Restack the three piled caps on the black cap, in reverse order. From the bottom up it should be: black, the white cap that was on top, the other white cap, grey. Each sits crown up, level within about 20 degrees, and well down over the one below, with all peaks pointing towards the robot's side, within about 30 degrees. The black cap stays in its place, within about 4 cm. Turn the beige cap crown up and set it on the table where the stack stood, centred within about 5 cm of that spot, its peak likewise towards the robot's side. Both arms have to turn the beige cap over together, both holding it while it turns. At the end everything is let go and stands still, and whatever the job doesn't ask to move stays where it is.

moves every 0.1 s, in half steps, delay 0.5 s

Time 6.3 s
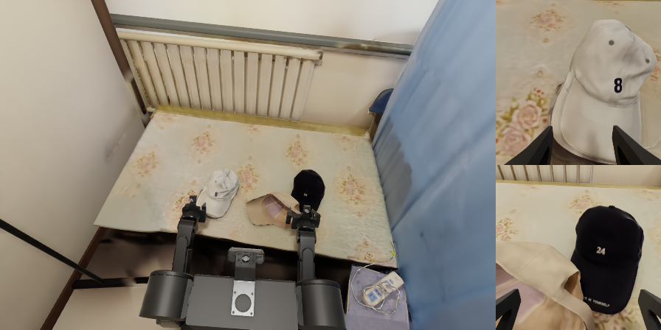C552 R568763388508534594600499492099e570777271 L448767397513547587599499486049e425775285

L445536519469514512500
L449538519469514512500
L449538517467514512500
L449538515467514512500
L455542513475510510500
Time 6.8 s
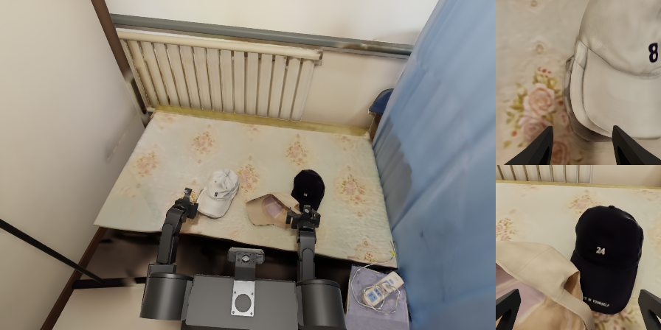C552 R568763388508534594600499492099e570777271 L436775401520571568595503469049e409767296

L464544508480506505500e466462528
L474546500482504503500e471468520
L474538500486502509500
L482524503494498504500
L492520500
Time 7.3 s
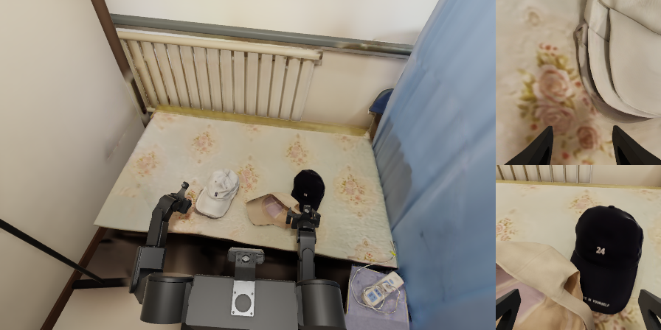C552 R568763388508534594600499492099e570777271 L427782406521586546589502454049e400758307

L490522497
L492524496e490490503
L494526494e488490503
L490524493494500502500
L488512497
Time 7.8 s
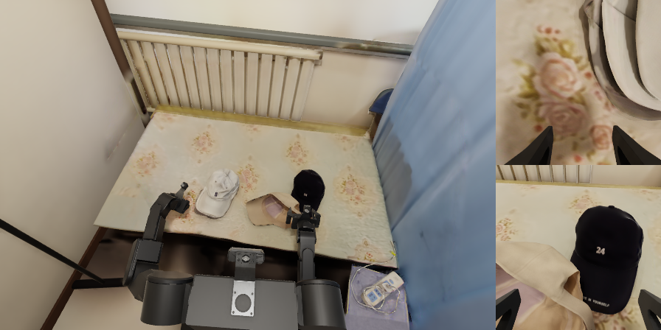C552 R568763388508534594600499492099e570777271 L425789406521589539588500452049e396754311

L490508497
L492502498
L492500498
L492500498
L492500498
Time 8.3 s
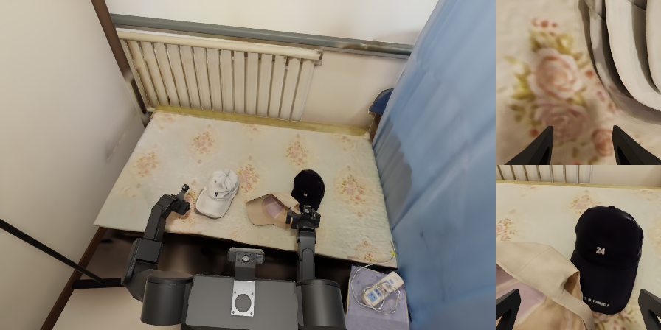C552 R568763388508534594600499492099e570777271 L425793406521590538587500451049e395753311

L492502498
L496502500
hold
hold
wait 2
L510514503
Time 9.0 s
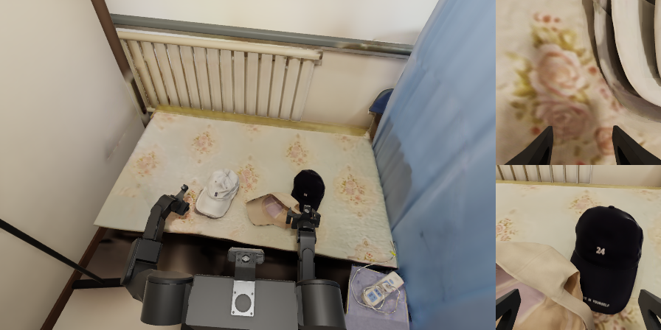C552 R568762388508534594600499492099e570777271 L424794406521590538588500452049e395752311

L521530509
L539534514
L561532518
L579518521
L581508521
L581502519
L585502517
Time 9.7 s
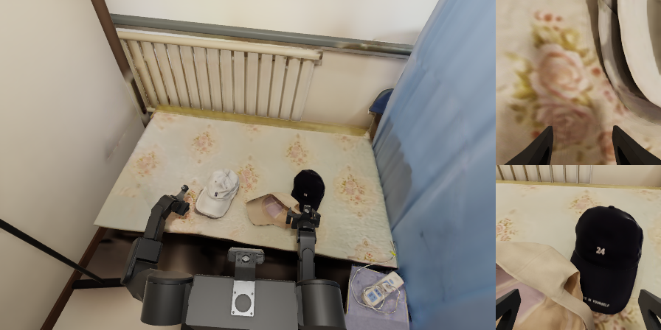C552 R568762388508534594600499492099e570777271 L424797407520590538588501453049e396753313

L589502519
L587502521
L584500527
L580500531
L580502531
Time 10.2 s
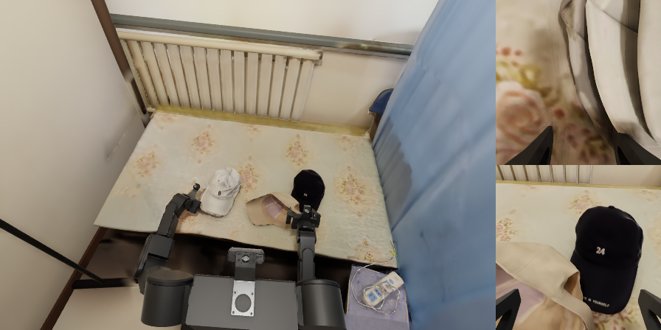C552 R568763388508534594600499492099e570777271 L438799412520590538588500453049e404756319

L580502531
L578504533
L572504538
L550502525
L541502522
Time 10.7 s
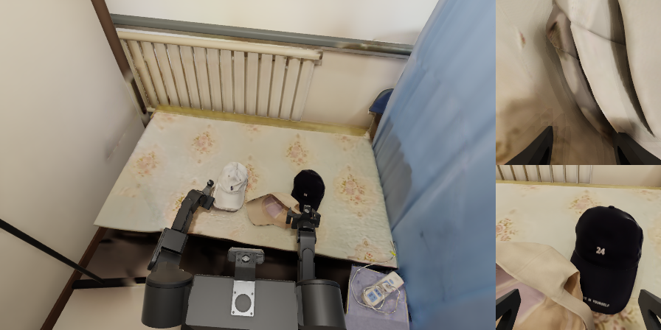C552 R568762388508534594600499492099e570777271 L455799418520590538588500453049e415758326

L535506520
L541504522
L543500519
L537500514
L531502510
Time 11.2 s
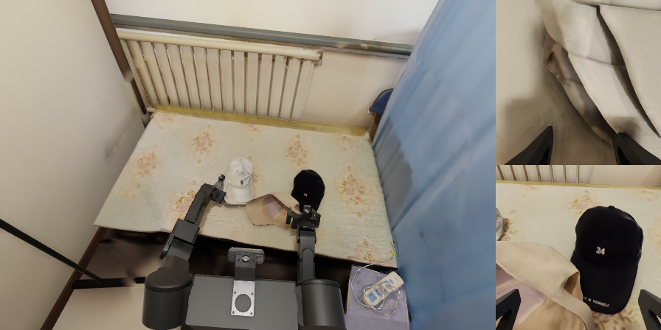C552 R568762388508534594600499492099e570777271 L468799426521590538588500452049e425755336

L529502508
L531502508
L531500508
L531500508
L526500506
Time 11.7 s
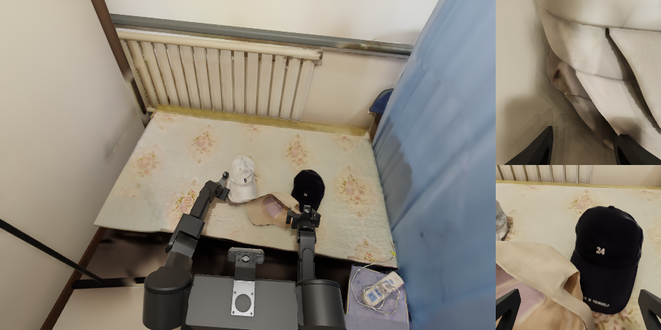C552 R568762388508534594600499492099e570777271 L473799430521590538588500453049e430753341

L522500503
L518500499
L518500499
L518500499
L516500499
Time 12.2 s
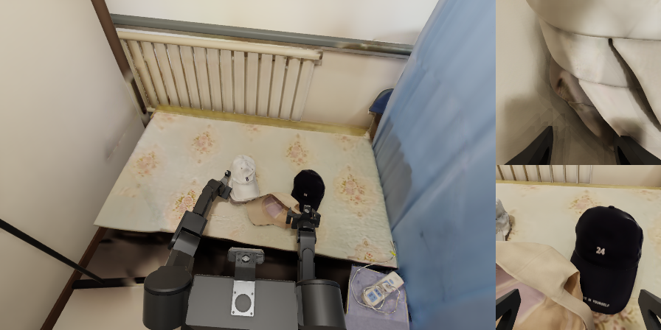C552 R568762388508534594600499492099e570777271 L475800433521590537588500453049e432751343

L508500500
hold
hold
hold
R494500502498502494460
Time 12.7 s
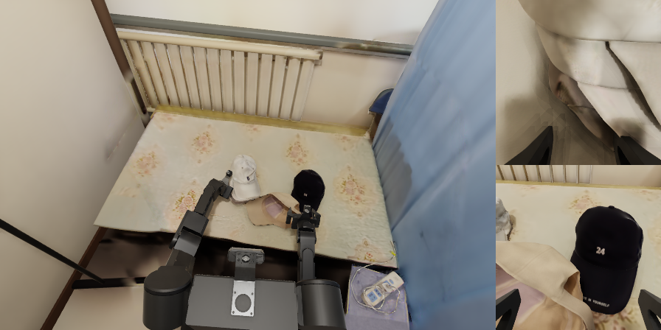C552 R568762388508534594600499492099e570777271 L477800433521590538588500452049e433751344

R488500505495504488460
R470500508491504483464
R459496512489506477485
R449492515488506475500
R449496515488506475500
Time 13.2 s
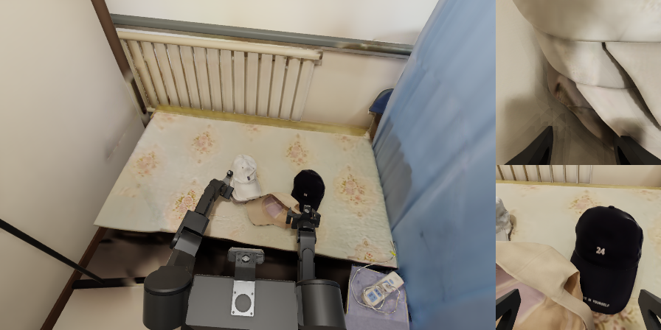C552 R569763388509534594600497491093e570777272 L478800433521590538588500452049e434751344

R449500515486504475500
R451506517484506473500
R451508517484506471500
R447510517484506473500e487496549
R451510517482506473500e493494551
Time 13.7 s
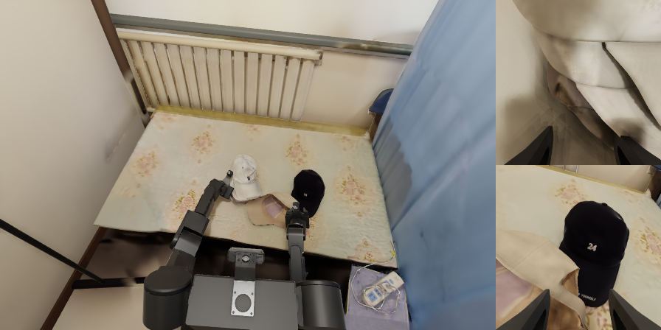C552 R564762388525539589595473485049e566778277 L478800433521590538588500452049e434751344

R453508521482504469500
R457506519484508469500
R449510517484506471500
R445512517482504473500e473492546
R453510517482508471500
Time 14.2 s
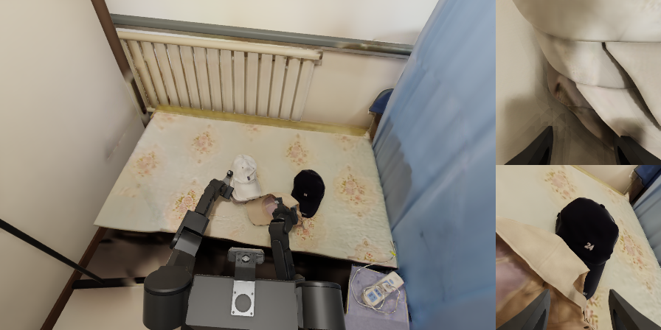C552 R555762390543541580583447482049e560778286 L478800433521590538588500452049e434751344

R455506517482508469500
R449508517482506471500
R451508517482506469500
R453510517482506469500e448490527
R457512519484506471500e445490521
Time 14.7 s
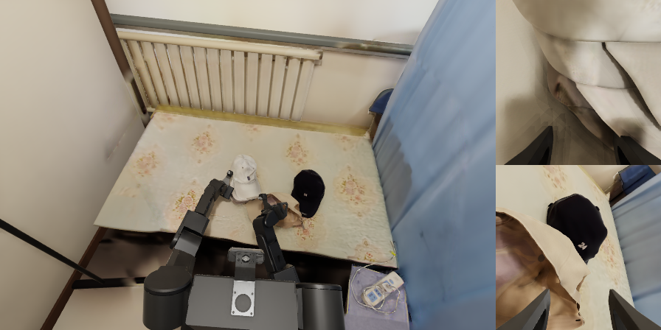C552 R547761393561535571563424484049e555776296 L478800433521590538588500452049e434751344

R463520514483508479500
R483516513487506485500
R495514514496500492500
R501516510e486500495
R505518510e484502493
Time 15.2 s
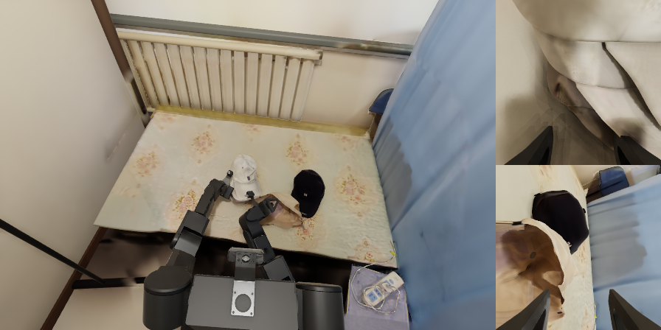C552 R537761395575524562537408491049e548774305 L478800433521590538588500452049e434751344

R504522506
R502524504494502498500
R504524504494502498500
R502518504
R502514502
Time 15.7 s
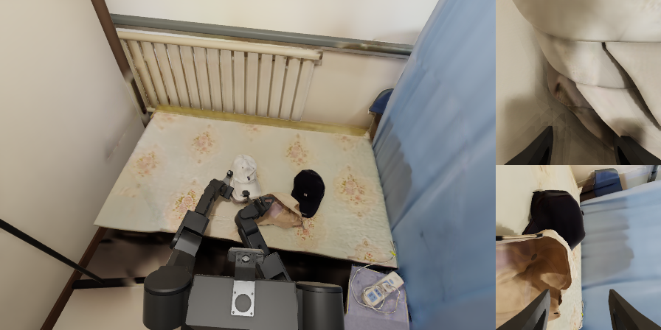C552 R535762398579519559528404494049e543773307 L478800433521590538588500452049e434751344

R500510502
R500510502
R500508502
R500510500
R498506500
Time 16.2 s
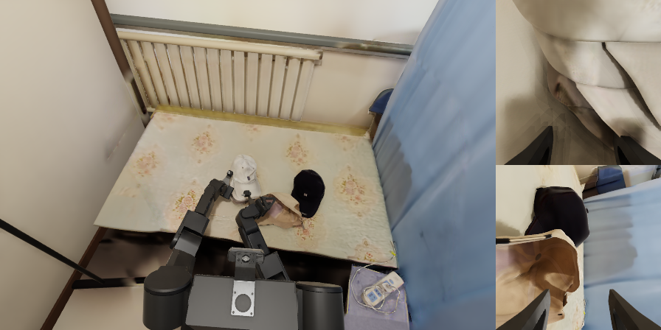C552 R536765399579520558528404495049e542773307 L478800433521590538588500452049e434751344

R498504500
hold
hold
hold
Re510498505 Le500500500
Re521496513 Le500500500
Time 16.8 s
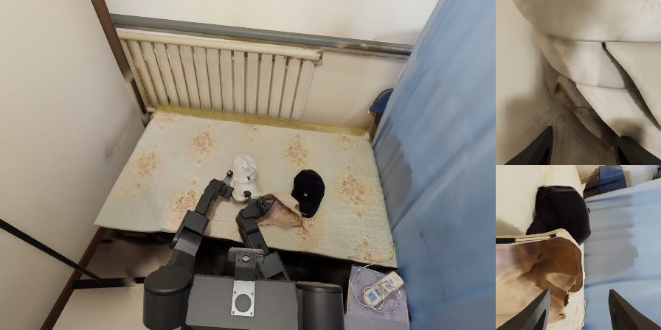C552 R537766399579520557528404496049e543773307 L478800433521590538588500452049e434751344

R513500511
R535498524
R544506525
R539508520
R531508516e508500502
R525506511e502500498
R520504507
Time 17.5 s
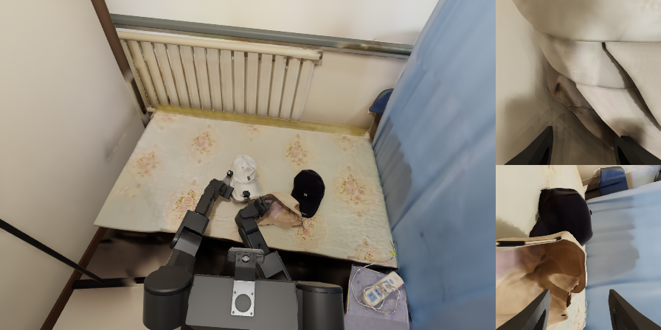C552 R536766400579521558528404496049e544772309 L478800433521590538588500452049e434751344

R510502507
R513500509
R517500509
R517502509500500500500
R516504507
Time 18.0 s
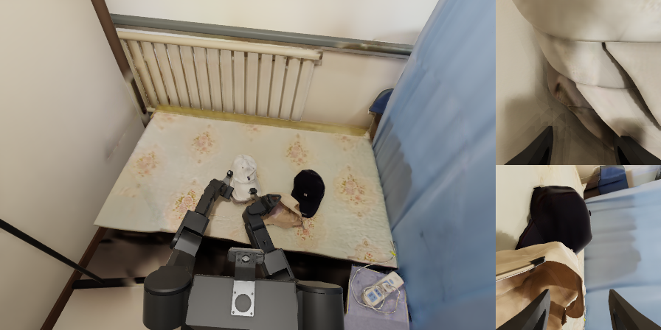C552 R544768405579521558528404496049e547772310 L478800433521590538588500452049e434751344

R516502503500502500460
R512500501500502500460
R508500502500502500464
R508500502500502500485
R508504500
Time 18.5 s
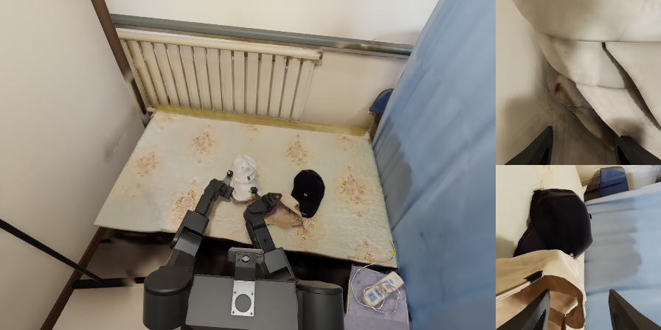C552 R545768407579520558528404496049e547771311 L478800433521590538588500452049e434751344

R506502500
R506500500
hold
hold
hold
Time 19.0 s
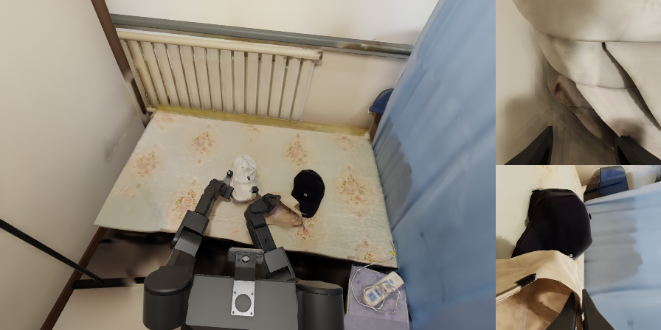C552 R546768407579520558528404496004e548771311 L478800433521590538588500452049e434751344

hold
R500490502500494500496 L487488487
R498478504500488500496 L476474475
R498466506502482502496 L482452467507506488500
R492450508506476504496 L482446459511508479500
R490458503506484504496 L476462471509504485500
R492474500506484504496 L494458472511508481500
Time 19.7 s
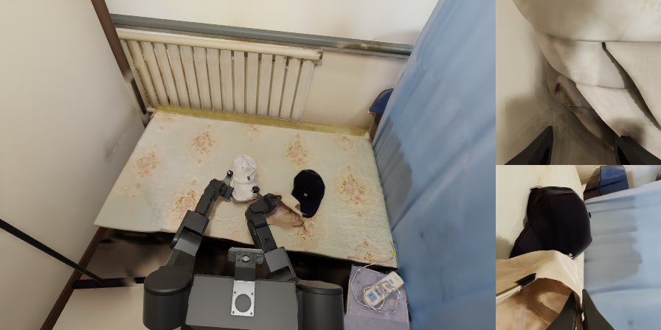C552 R547768408578521558528404497004e550771312 L478799432520591537588500452049e433752342

R486490505504476504496 L510446465512512473500
R494490498504484500496 L494460472511508483500
R496490496504490500496e528498498 L490474471511508483500
R486490501504486504496e526496502 L502470466513510475500
R492486500504490500496 L503474456514512471500
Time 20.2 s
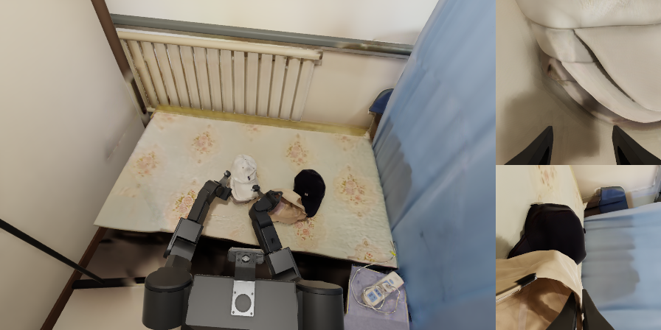C552 R547763410569522568528404502004e554771312 L478789426533586540584493446049e428756336

R496484498 L503484452512514471500
R492484498 L499494454512514471500
R490484499 L500500458512512471500
R490484499 L501508456512512471500
R492490498 L503510454512514471500
